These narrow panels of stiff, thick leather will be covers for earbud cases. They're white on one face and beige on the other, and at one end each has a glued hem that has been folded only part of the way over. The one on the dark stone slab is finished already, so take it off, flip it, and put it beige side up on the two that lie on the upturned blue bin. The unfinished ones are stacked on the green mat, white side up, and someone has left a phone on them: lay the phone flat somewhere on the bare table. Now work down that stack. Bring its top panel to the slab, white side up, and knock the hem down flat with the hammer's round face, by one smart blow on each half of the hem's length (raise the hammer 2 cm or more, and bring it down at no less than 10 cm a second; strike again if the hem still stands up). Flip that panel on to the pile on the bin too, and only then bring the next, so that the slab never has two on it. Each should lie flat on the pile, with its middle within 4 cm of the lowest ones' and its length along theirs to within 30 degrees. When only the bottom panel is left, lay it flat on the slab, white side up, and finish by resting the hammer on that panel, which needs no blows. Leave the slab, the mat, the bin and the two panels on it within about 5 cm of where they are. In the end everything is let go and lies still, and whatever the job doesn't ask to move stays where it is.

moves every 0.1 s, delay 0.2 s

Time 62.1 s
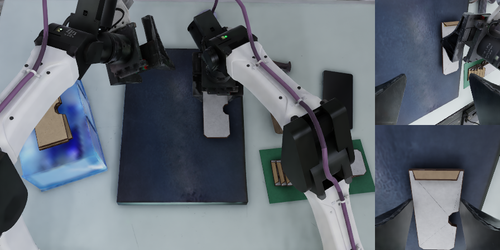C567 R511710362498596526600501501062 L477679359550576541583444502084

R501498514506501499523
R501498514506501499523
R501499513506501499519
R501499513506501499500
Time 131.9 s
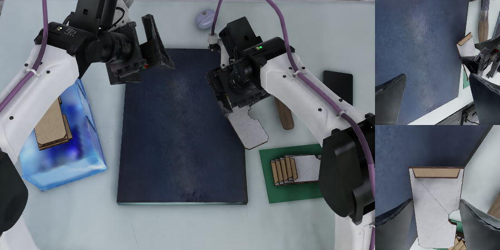C567 R521704353486596524592503540062 L477678359550576541583444502084

R487496525505526497490
R491498522505523497490
R495500519504520497490
R497498520505516497490
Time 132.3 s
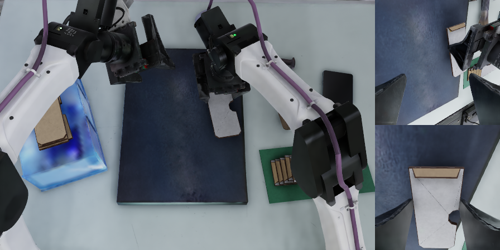C567 R512705360494596526599502516062 L477678359550576541583444502084

R499503518505512498490
R502505513505508497490
R502504513506506498490
R502505513506505497490
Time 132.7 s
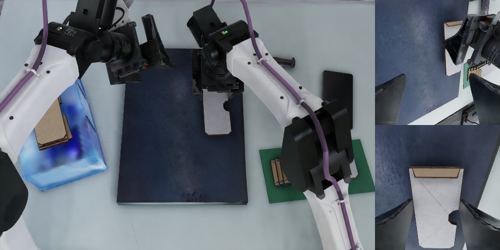C567 R511707362498597526600501504062 L477678359550576541583444502084

R502508513506504498490
R502509514506503498490
R502509514506503498490
R501506515507503498490
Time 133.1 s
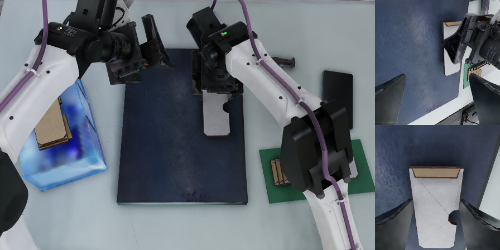C567 R511708362499597525600501502062 L477678359550576541583444502084

R501506515507503498490
R502505515507503498490
R502503515506503498490
R501501515507503498490
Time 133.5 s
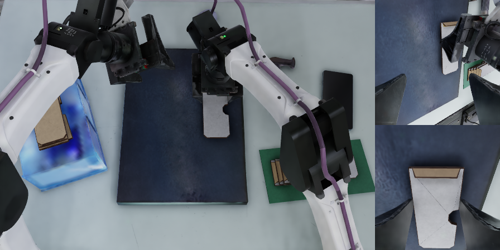C567 R511711362499597525600501502062 L477678359550576541583444502084

R501500515507503498490
R501500515507503498490
R501500515507503498490
R502500514506502498490
R501500510504501499490
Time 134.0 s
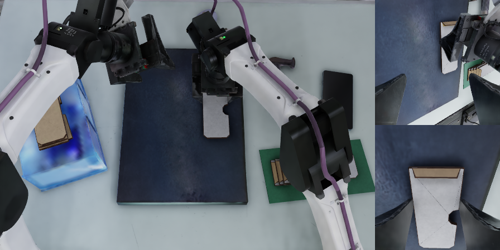C567 R511711362499597526600501501062 L477678359550576541583444502084

R501499506
R501499505
R500499504
R500499502
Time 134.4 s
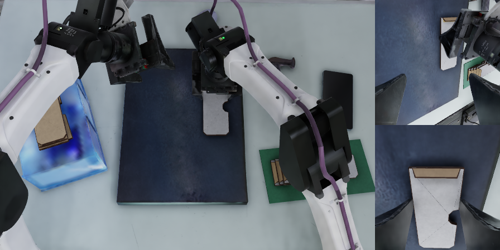C567 R511711365501595530600499500062 L477678359550576541583444502084

hold
hold
R500499501500500500523
R500499500500500500523
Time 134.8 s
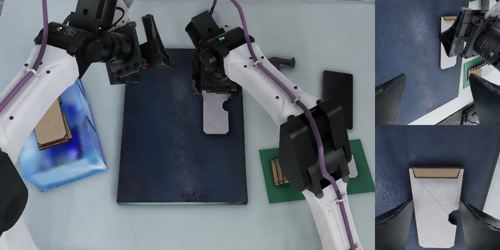C567 R511711365501595531600499500062 L477678359550576541583444502084

R501499500500500500519
hold
hold
hold
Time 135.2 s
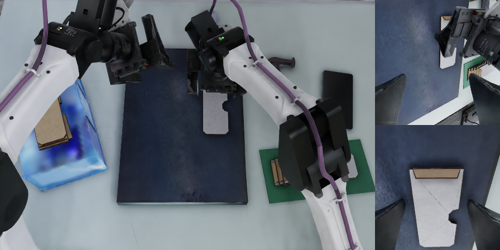C567 R511712365501595531600499500083 L477678359550576541583444502084

R500494498
R500489499
R507480499
R514473499499499500500
R528476498499497500486
R541478498499495500486
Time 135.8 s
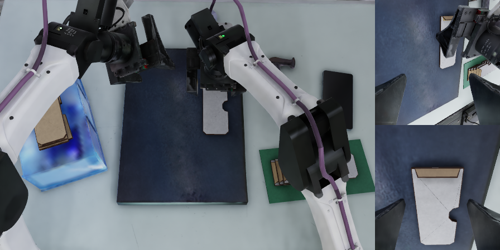C567 R511710366501595532600499500083 L477678359550576541583444502084

R541478497500495501490
R541478499501494502500
R537480501502492504500
R537485500502490504500
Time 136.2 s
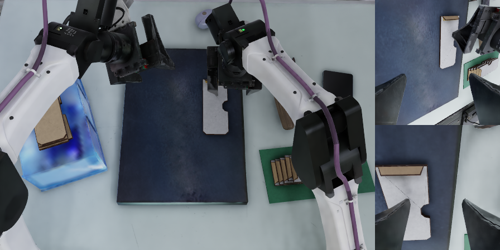C567 R523708366504596528600496499070 L477678359550576541583444502084

R538487499502489504500
R538487500502490504500
R534486502503491504500
R524486501503491504500
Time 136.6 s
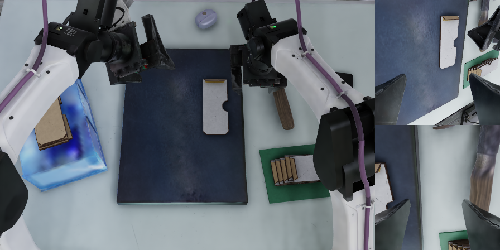C567 R537707366502596528600497504070 L477678359550576541583444502084

R517489500503491503500
R512491499503492503500
R509492498502493503500
R508492498502494504500
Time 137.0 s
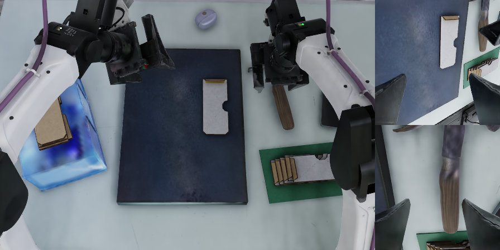C567 R547707367500596528600498507070 L477678359550576541583444502084

R507491499503495504500
R508491498503496504500
R503489498503496503500
R500490499503496503500
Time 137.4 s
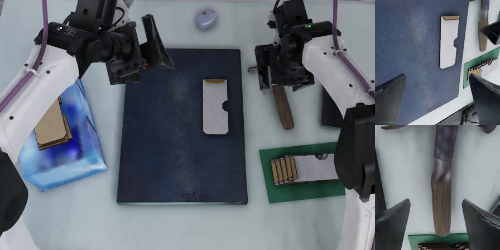C567 R550708367499596528599498510070 L477678359550576541583444502084

R499492499503496503500
R499494498503496503500
R499493497502497503500
R499490498502497503500
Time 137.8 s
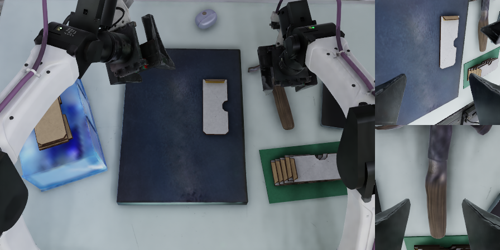C567 R552709367498596528599498512070 L477678359550576541583444502084

R498488499503497503500
R497488499503497504500
R497488499503498504500
R497488498502498503500
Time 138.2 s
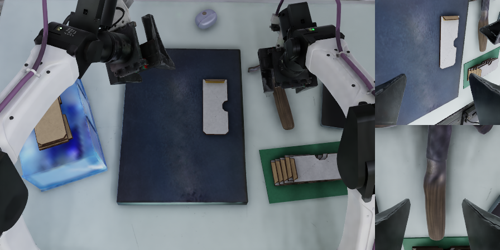C567 R552710367498596528599498512070 L477678359550576541583444502084

R498489498502498503500
R498492499
R499497498
R500502498
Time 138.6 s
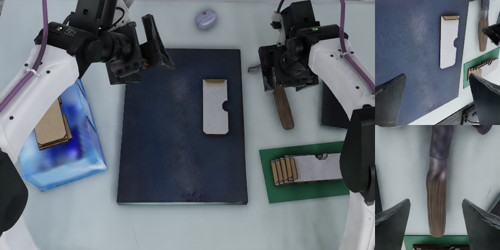C567 R551707367495595530599500514070 L477678359550576541583444502084

R500504499
R500503499
R500503500
R500503500
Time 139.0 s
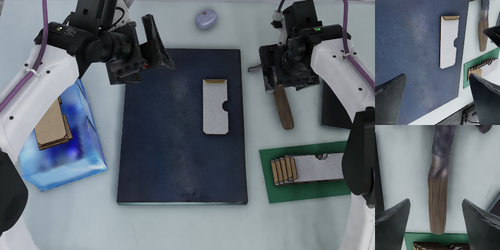C567 R551706366494595531599502515070 L477678359550576541583444502084

R501503500
R501502500
R500502500
R500502500
R501510500
R501517500
R501523500
R502523501
R501522502
R501521503
